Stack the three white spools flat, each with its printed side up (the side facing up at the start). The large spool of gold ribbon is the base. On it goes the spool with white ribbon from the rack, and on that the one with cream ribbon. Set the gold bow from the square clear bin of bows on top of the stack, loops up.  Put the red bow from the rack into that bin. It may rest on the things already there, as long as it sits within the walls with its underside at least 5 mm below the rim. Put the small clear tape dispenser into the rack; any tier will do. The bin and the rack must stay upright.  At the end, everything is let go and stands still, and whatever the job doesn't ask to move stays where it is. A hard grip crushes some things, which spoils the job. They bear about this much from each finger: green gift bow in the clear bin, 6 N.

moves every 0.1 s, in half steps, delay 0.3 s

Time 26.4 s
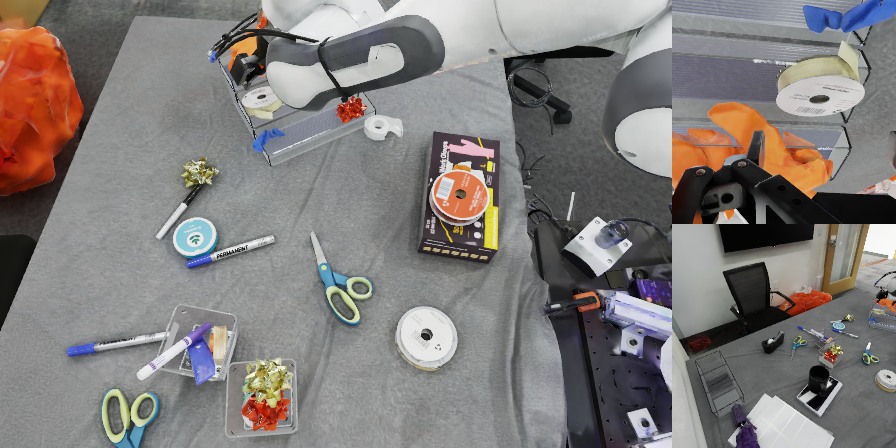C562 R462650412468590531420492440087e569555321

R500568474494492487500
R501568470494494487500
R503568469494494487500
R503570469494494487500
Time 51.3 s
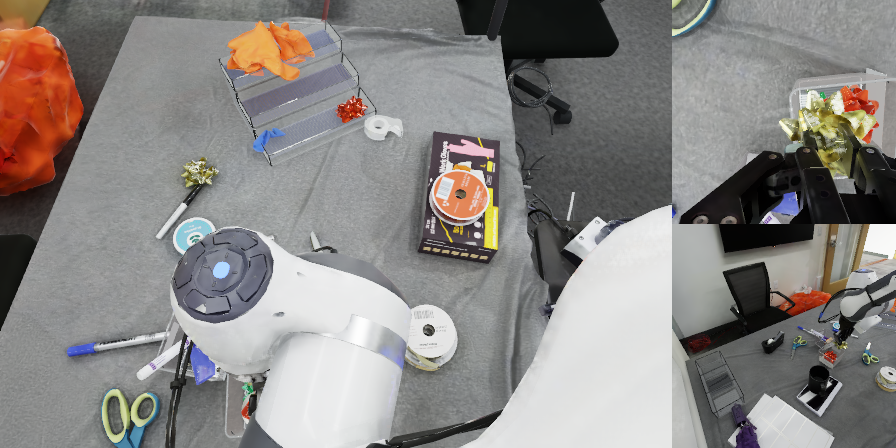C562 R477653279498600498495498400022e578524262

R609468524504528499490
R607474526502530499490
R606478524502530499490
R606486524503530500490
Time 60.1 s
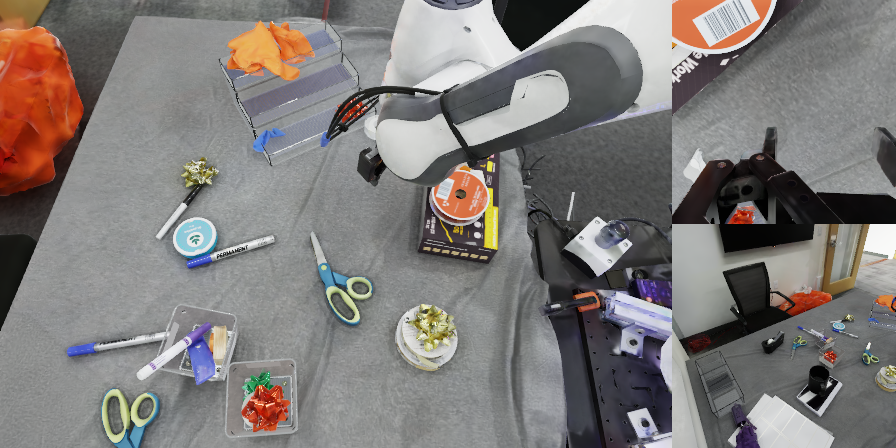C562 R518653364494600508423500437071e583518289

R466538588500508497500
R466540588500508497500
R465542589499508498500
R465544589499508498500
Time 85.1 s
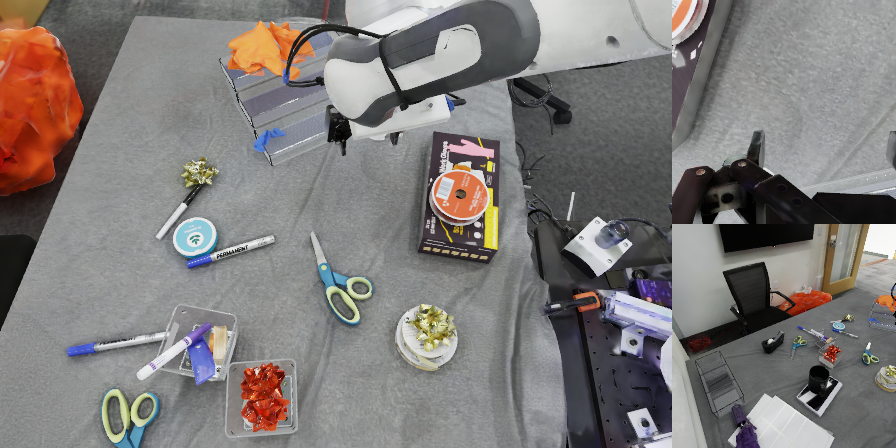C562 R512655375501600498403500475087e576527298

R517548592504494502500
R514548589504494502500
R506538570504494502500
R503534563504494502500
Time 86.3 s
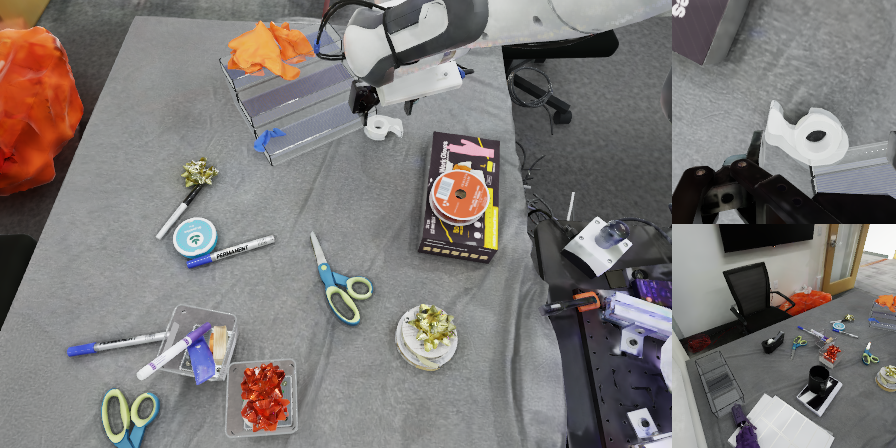C562 R521668402500600499405500470087e573541315

R501514523
R501514523
R498512520
R497510513
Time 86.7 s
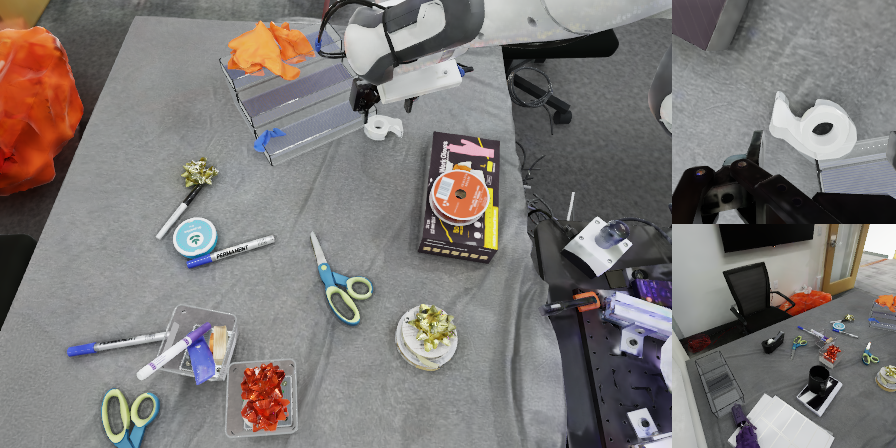C562 R522670405500600500405500470087e572542316

R496508508
R495506504
R495504504
R495504504
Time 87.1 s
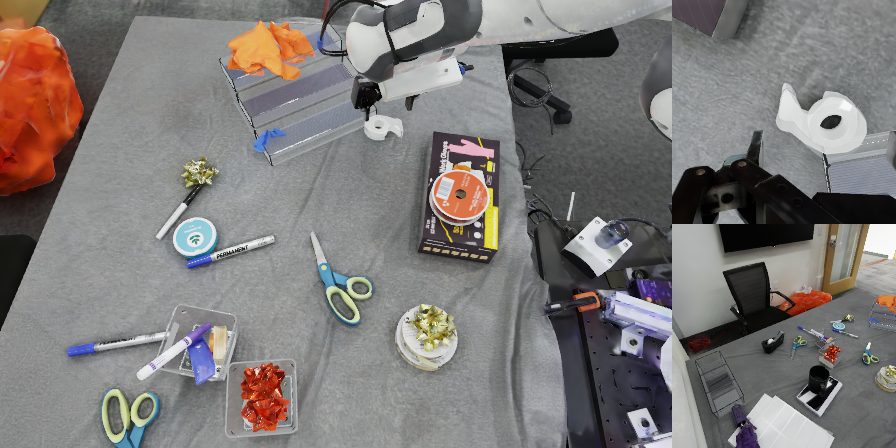C562 R522671407500600500405500470087e572544318

R497504503
R498504501
hold
hold
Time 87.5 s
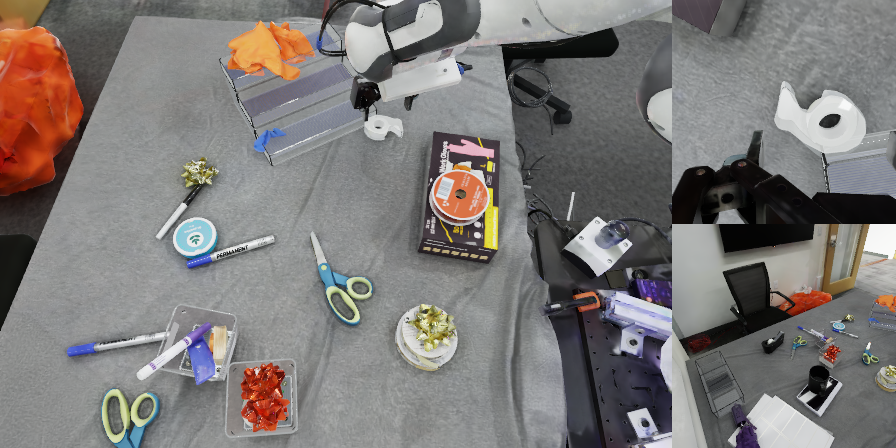C562 R522671407500600500405500469087e572544318

hold
hold
hold
R502504499
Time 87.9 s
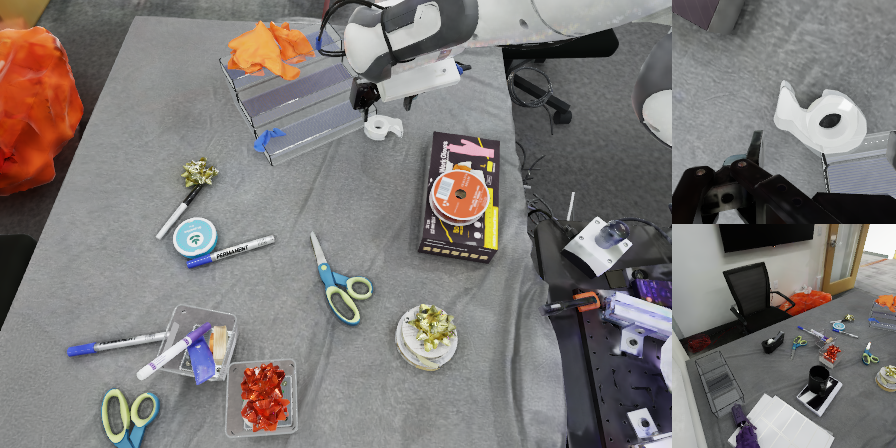C562 R522672407500600500405500469087e572545318

R502510499
R503514500
R503518500
R501520502
R500516503
R498516504
R498518504
R498514507
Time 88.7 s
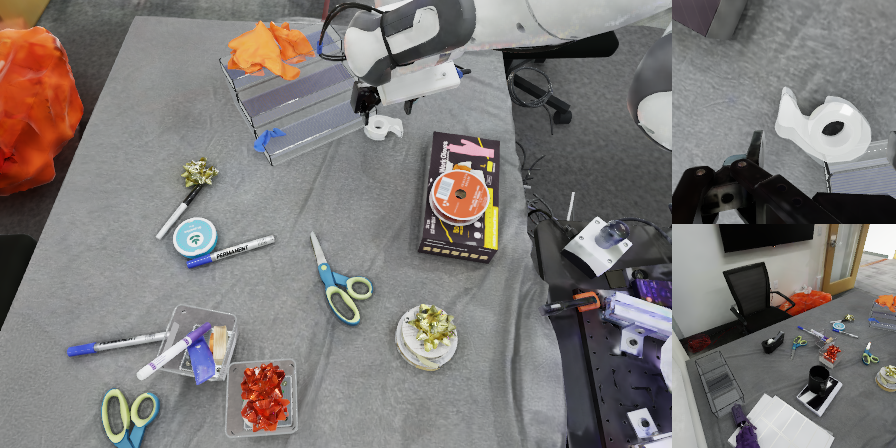C562 R522674406501600499405500469087e572546319

R498516507
R496518508
R496514508
R496518511
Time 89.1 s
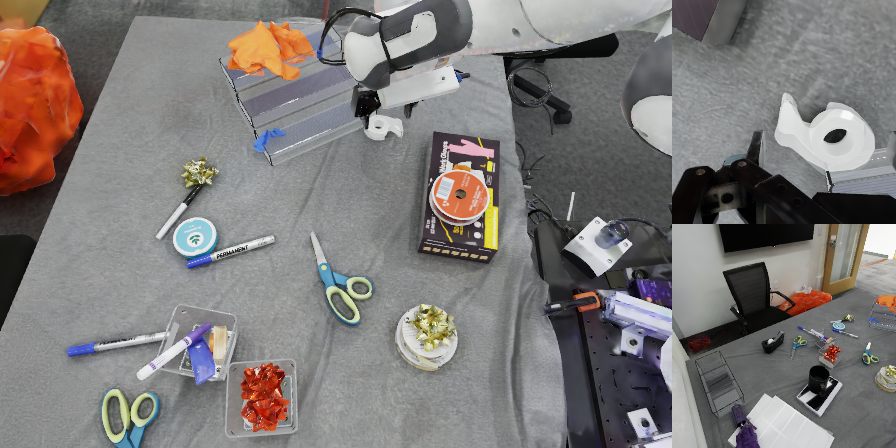C562 R523676406501600498405500469087e571547319

R496518511507500502500
R496516511507500502500
R496518511507500502500
R496518511
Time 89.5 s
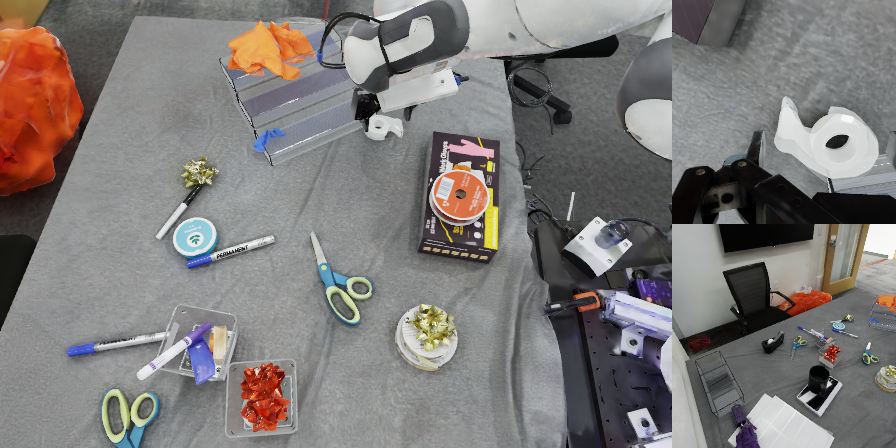C562 R523678406501600497405500469087e571548320

R496516511
R498512510
R498506510
R496504511
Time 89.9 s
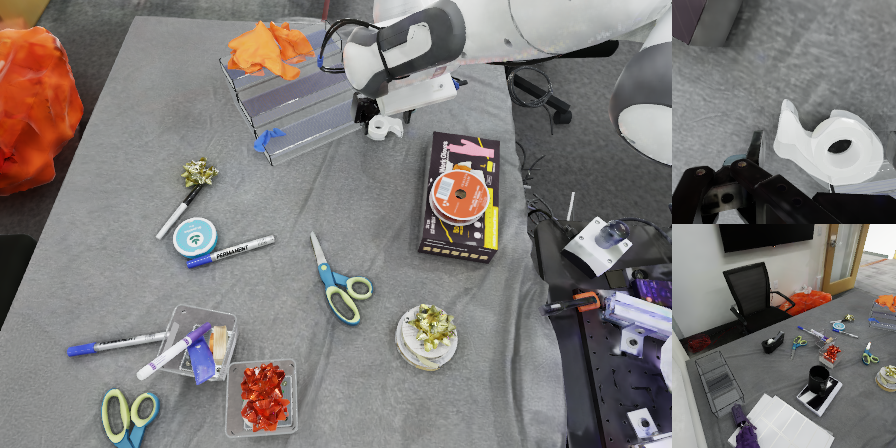C562 R523680406501600498405500469087e571550320

R495502509
R495502509
R498502507
R500502503
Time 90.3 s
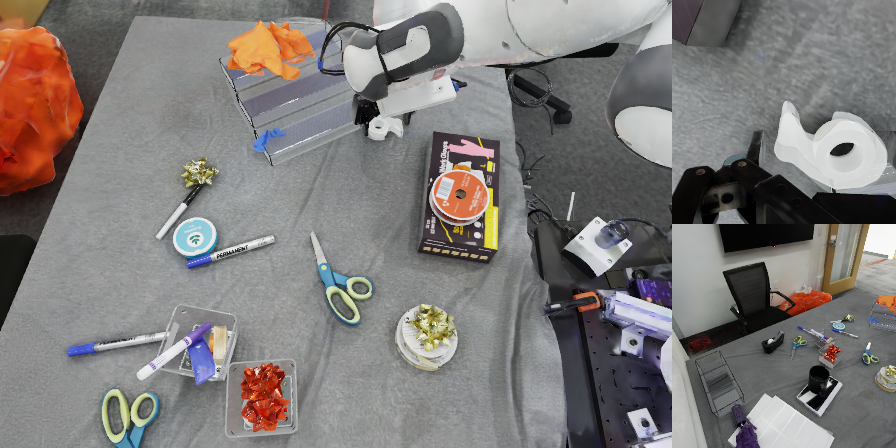C562 R523681406501600498405500469087e570550320

hold
hold
hold
hold
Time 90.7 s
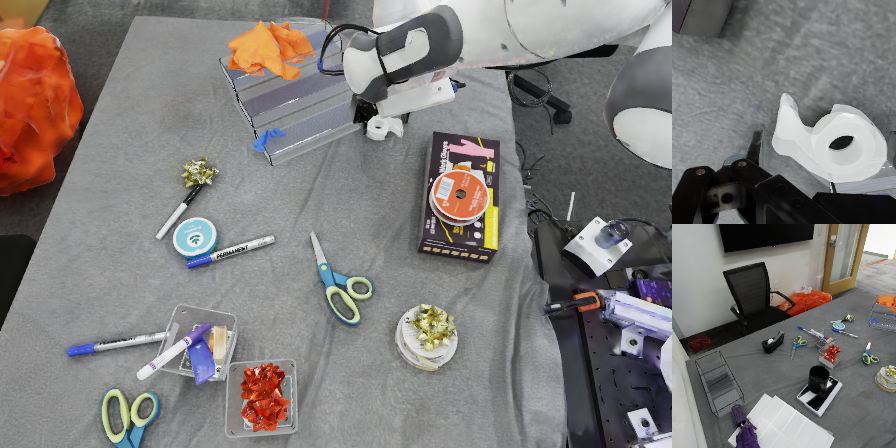C562 R522681407500600500405500469087e570550320

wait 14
R502498499498500501460
R502498499500500500460
R500498500500500500460
R500500500500500500460
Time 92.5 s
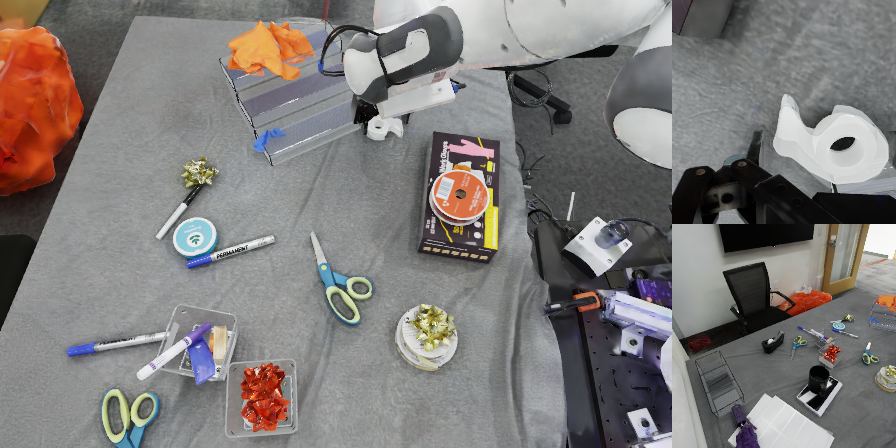C562 R522681407500600500405500469084e570550320

R500502500499500498460
R500502500499500498460
R500502500499500498460
hold
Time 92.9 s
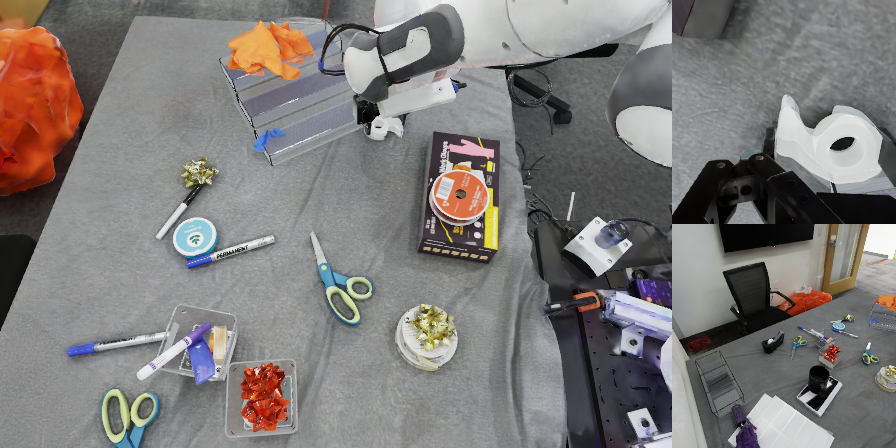C562 R522681407500600500405500469071e570550320

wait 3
R501484502
R500466500
R501450502
R501436502
R504422502500496497490
R507416499500490497490
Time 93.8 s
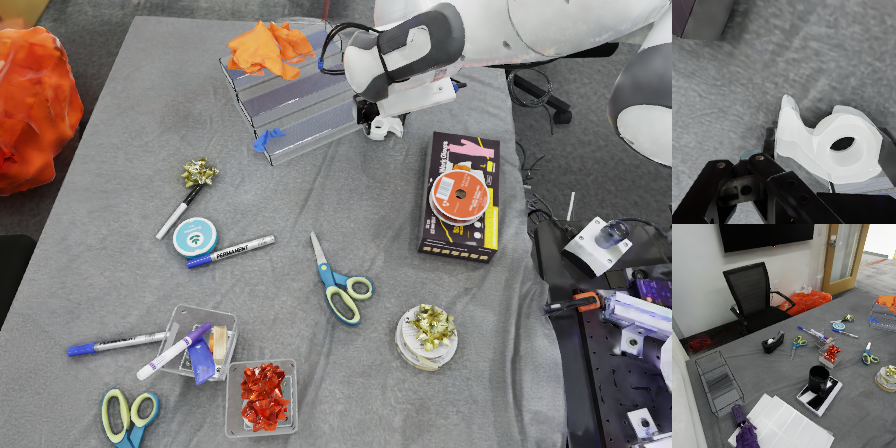C562 R522679407499600500405499469071e571549320

R486428499502484496490
R467442498502480496490
R447466502502478496490
R431484508502478496490
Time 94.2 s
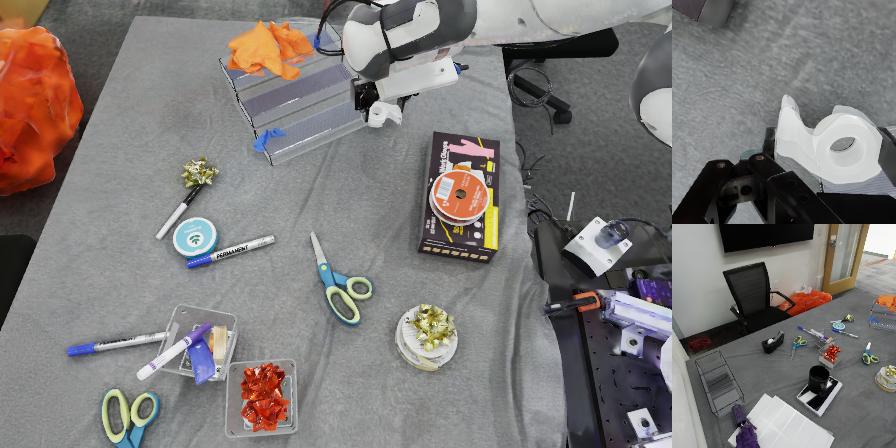C562 R520670408498600500406498467071e572545319

R422500515502478496490
R420512522503478495490
R440518524503484495490
R446524526503486495490
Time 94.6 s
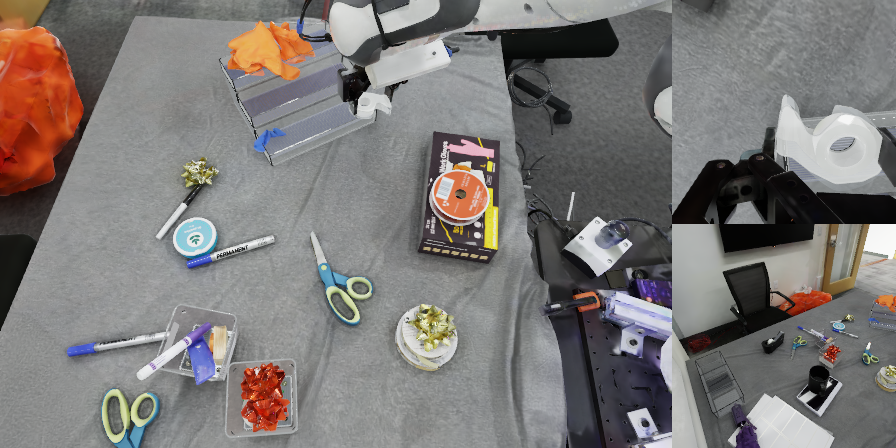C562 R511663406497600499410497457071e572545318

R455524527503488495490
R458520527502488496490
R461518525503488497490
R472514523503492497490
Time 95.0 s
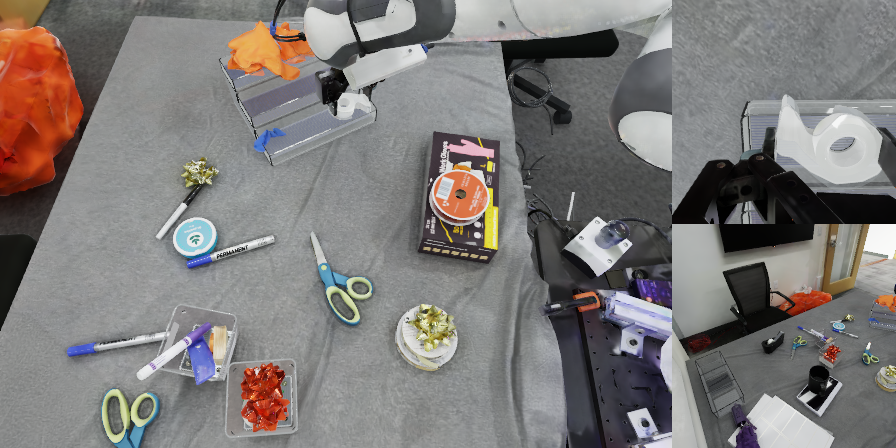C562 R503664407498600500413498452071e570550319

R478514521503492497490
R480514519500494497490
R480514517500494497490
R480514517500494497490
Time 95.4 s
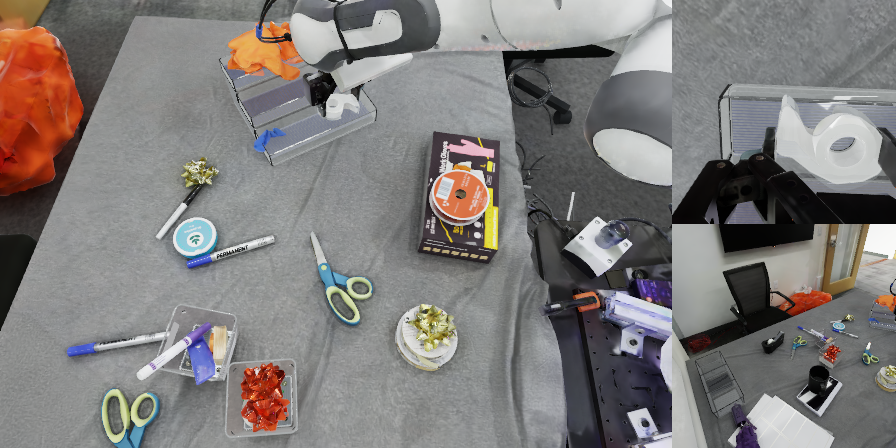C562 R497666408498600500415499448071e568556321

R480514517502494496490
R483514517502494496490
R487512516503494497490
R492510515
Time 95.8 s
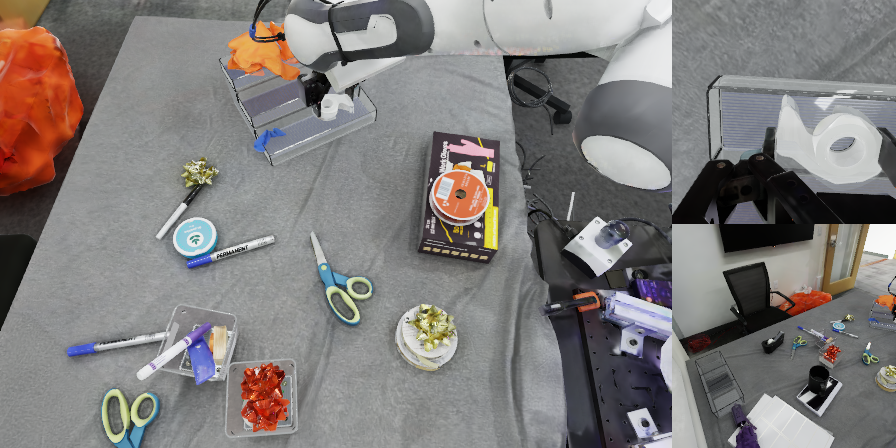C562 R495667409498600500416499446071e568559322

R497508513
R497508513
R499506511
R499508511
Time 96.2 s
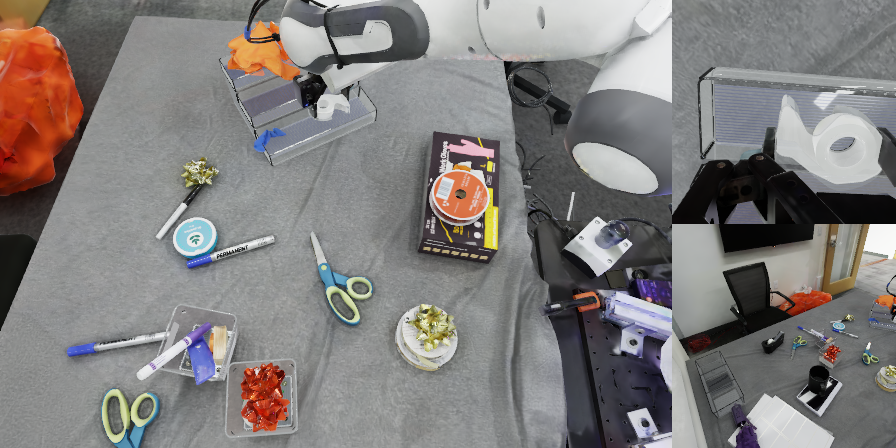C562 R493667409499600500417499445071e568561323

R500508510
R499506506
hold
hold
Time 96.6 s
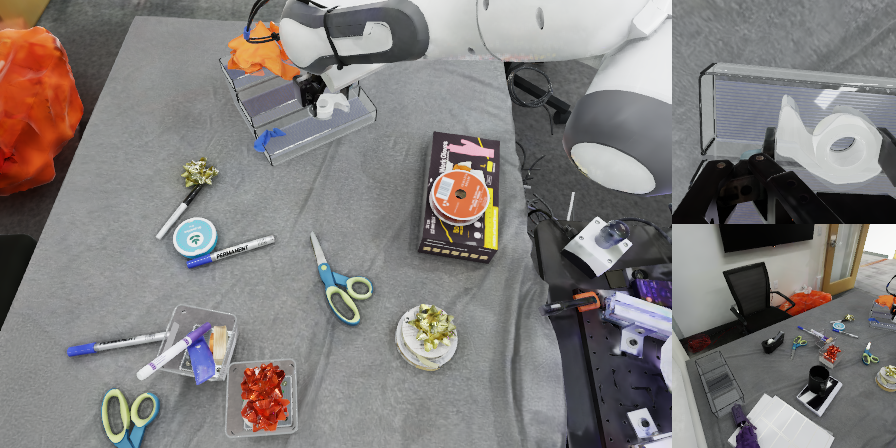C562 R493668410499600501417500444071e568562323

hold
hold
hold
hold
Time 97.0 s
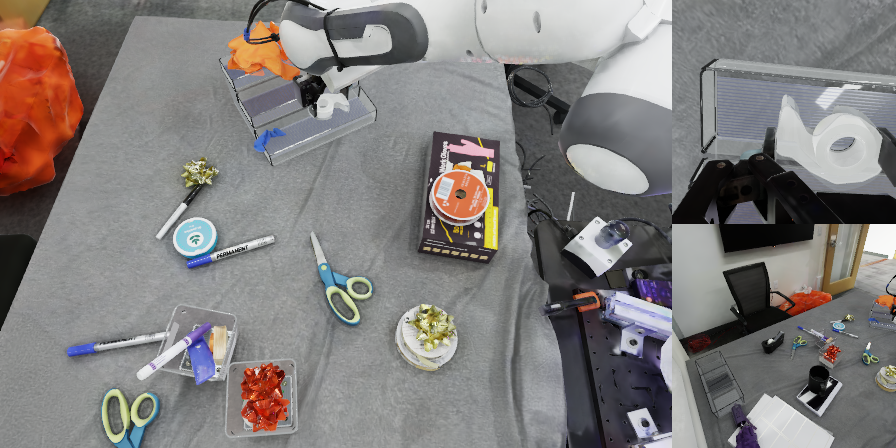C562 R493669411499600501418500443071e568564324

hold
R503510500
R504520502
R504528502
R501534502
R498532504
R495530507
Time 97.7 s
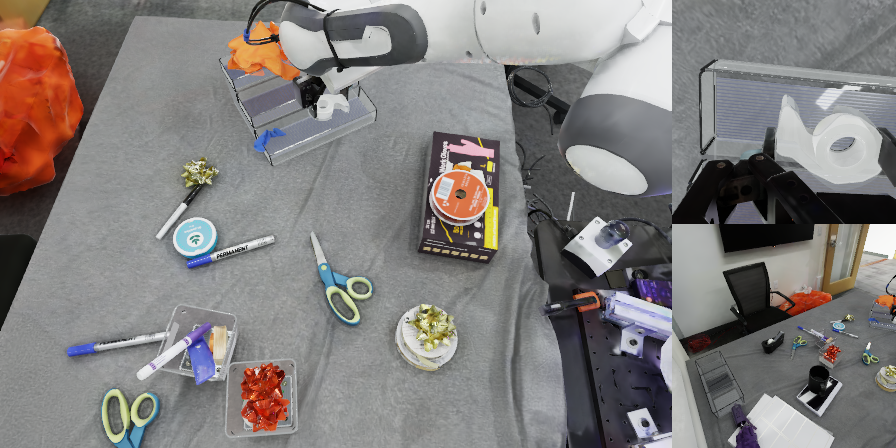C562 R493670411500600501418500443071e568564324

R492528509
R490526510
R489522509
R489520509
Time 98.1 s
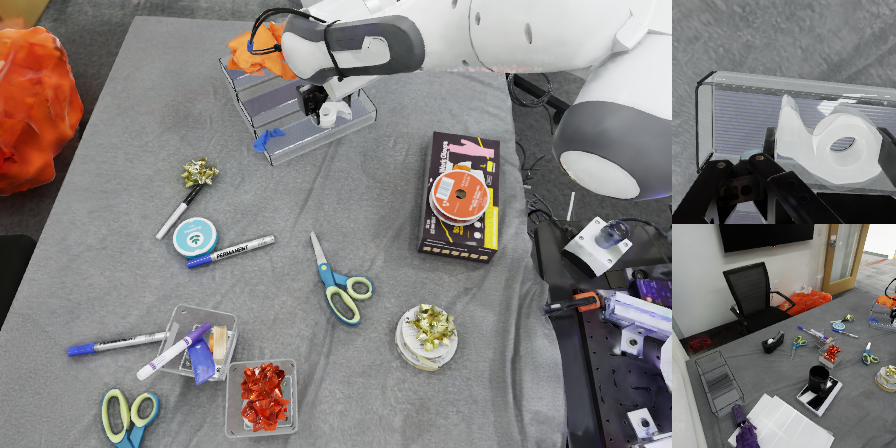C562 R494674410501600500418501443071e567567325

R488518510504502505490
R488516510504502505490
R489512512504502505490
R489510512504504505490
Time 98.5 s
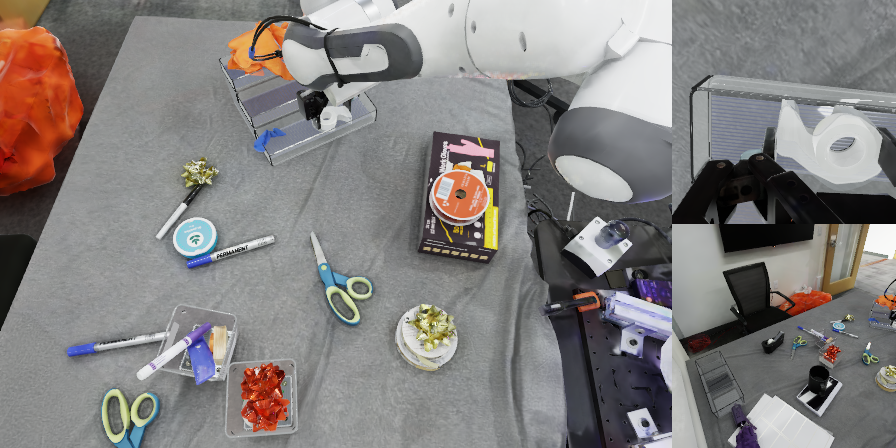C562 R495677410502600499418501443071e567569325

R489506509502504506490
R489506509502504506490
R489504509502502506516
R489504509504502505516
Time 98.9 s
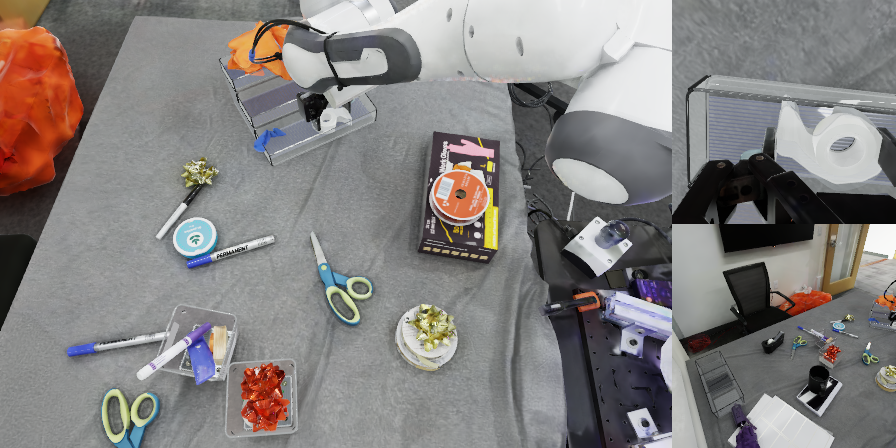C562 R494678410502600499418501443071e567570325

R489504506503502503516
R493504504503502503510
R496504501
hold
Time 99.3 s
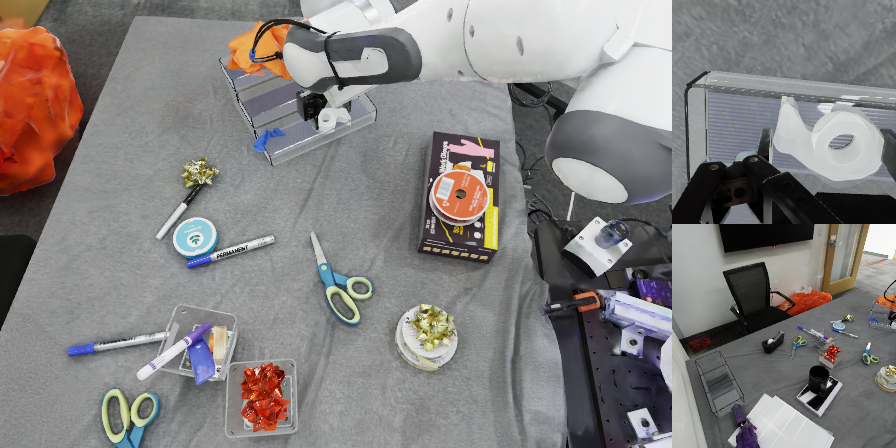C562 R494678411501600500417501444087e568570326

hold
hold
hold
hold
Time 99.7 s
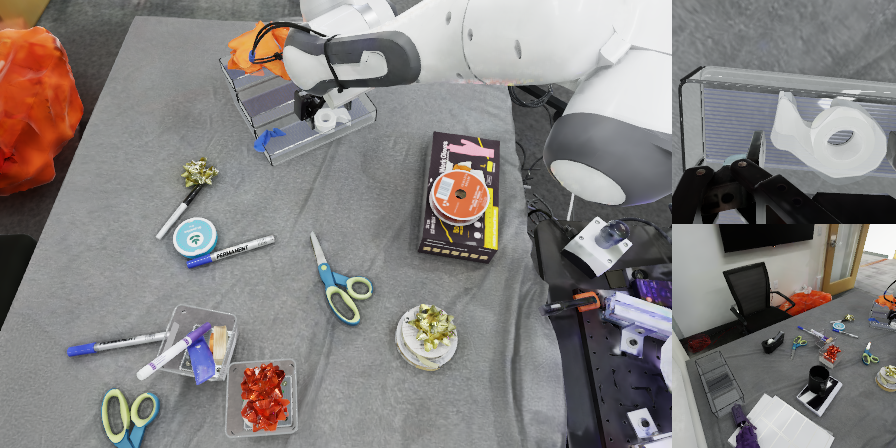C562 R493679411500600501417500444087e568571326

hold
R503486497
R503476497
R503460497
R503448497
R511430491
R520418483
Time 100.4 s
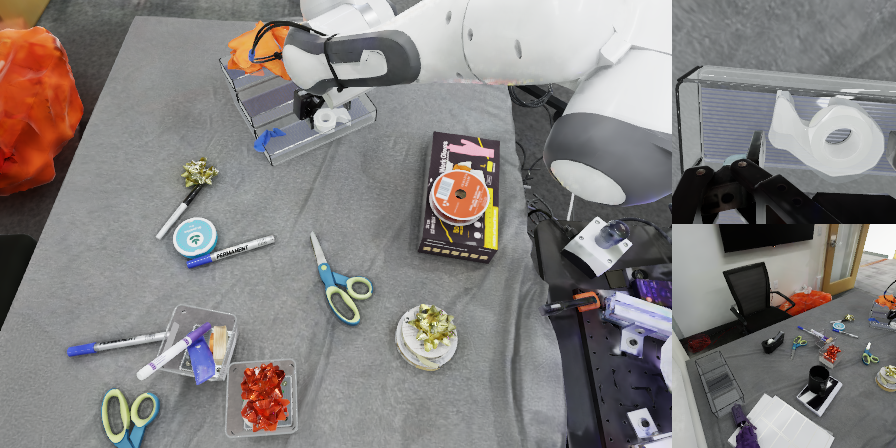C562 R492678412499600501417500444087e568570326

R532408473496500495500
R540402464495498494500
R546400459494498492500
R551400455495496491500
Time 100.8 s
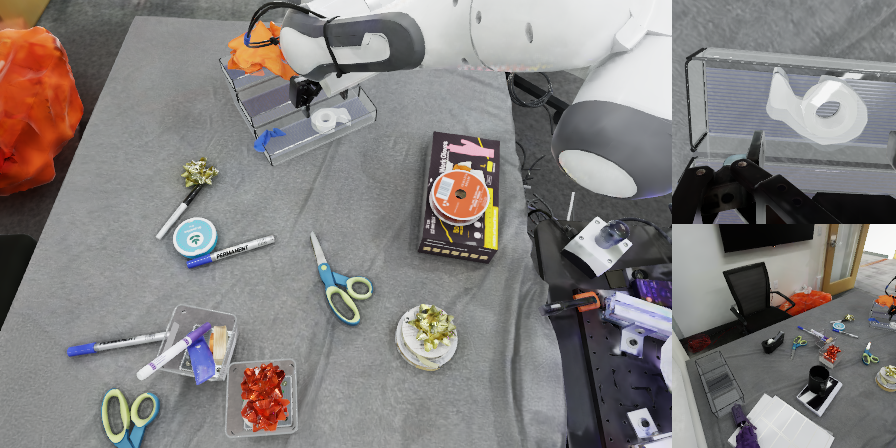C562 R491669413496600503417499445087e568564324

R551410455495496491500
R551420458495494491500
R546446465495494491500
R541468471497494490500
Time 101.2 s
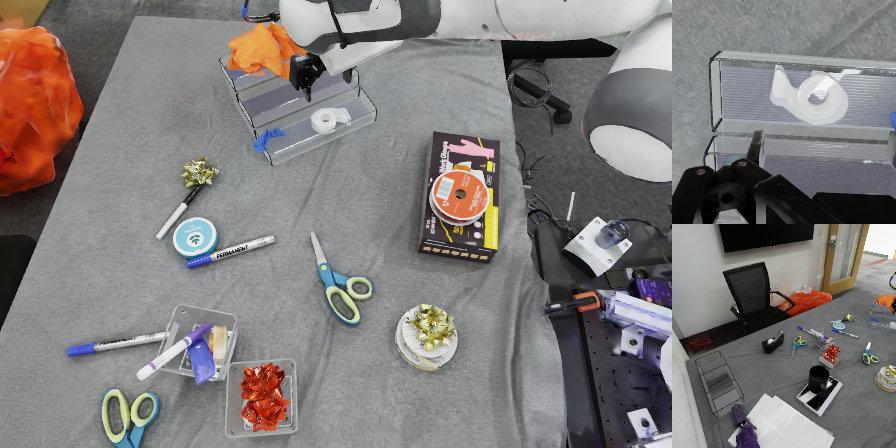C562 R492657411496600503416498446087e569555322

R536484478498494491500
R532492482498494491500
R530492486500494490500
R527490488501494492500
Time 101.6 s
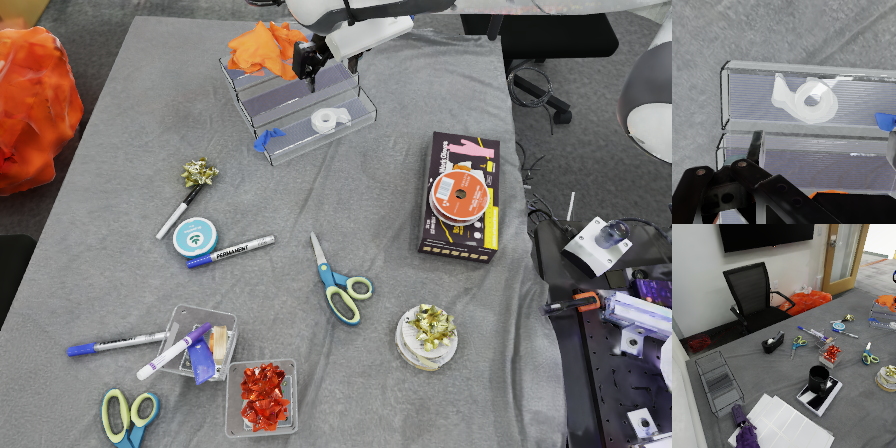C562 R495650408496600501416497446087e571547318

R519488489499496493500
R514488491
R508492494
R504496499
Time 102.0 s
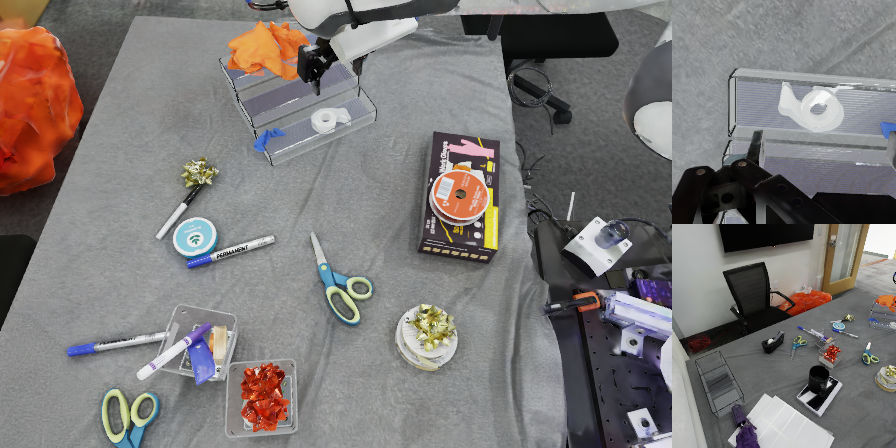C562 R497650407499600501417500444087e571546318

hold
R498504501
R497504503
R497504503
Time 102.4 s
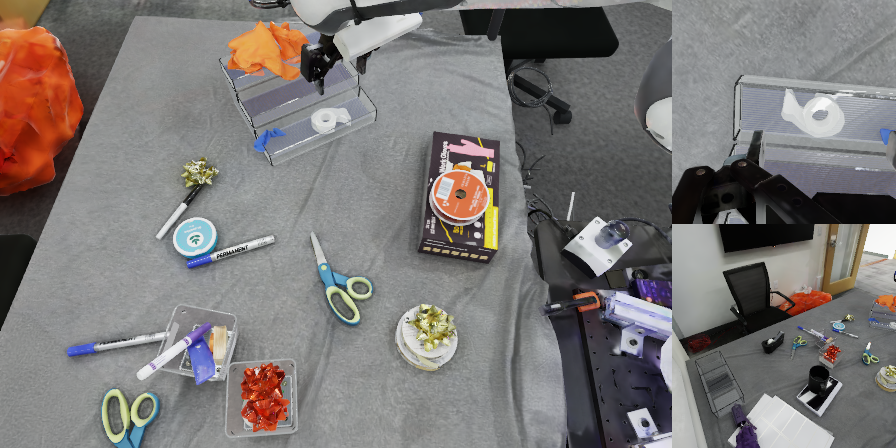C562 R499648406500600500417500444087e571544317

R497502503
R497502503
R497502503
R497502503
R497502503
R497502503
R497502503
R497502503
R497502503
R497502503
R497502503
R495502504
R495500504
R497500503
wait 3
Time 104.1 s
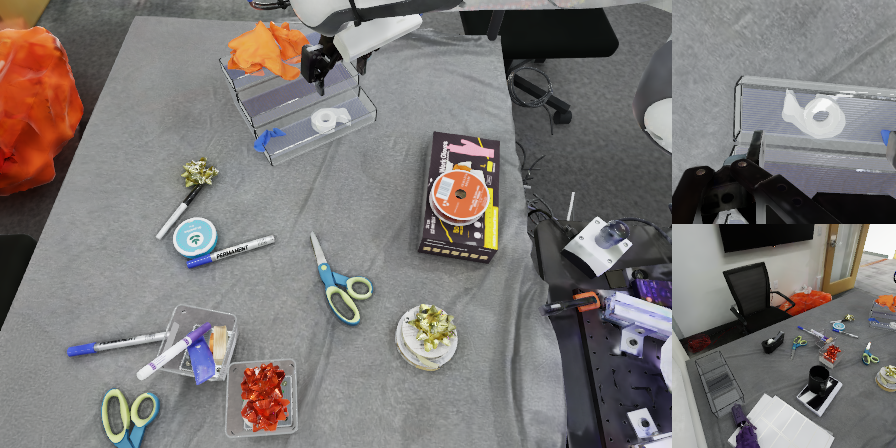C562 R499649406500600501417500444087e571545317

hold
hold
hold
hold
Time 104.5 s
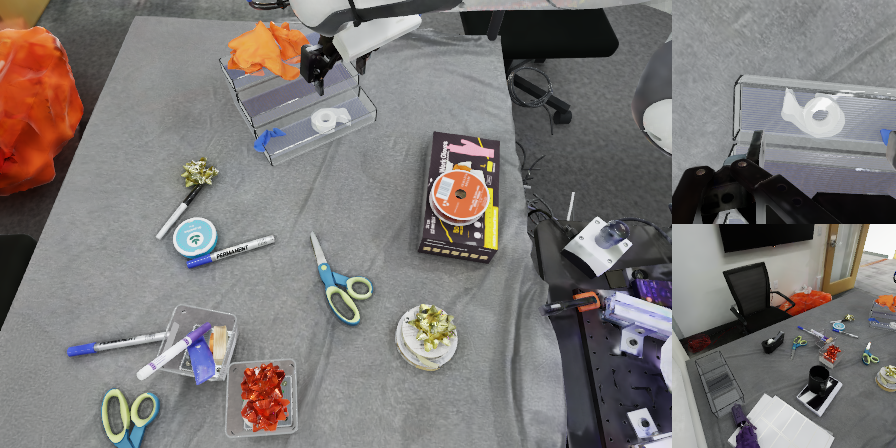C562 R498649406500600501417500444087e571545317

hold
hold
hold
hold
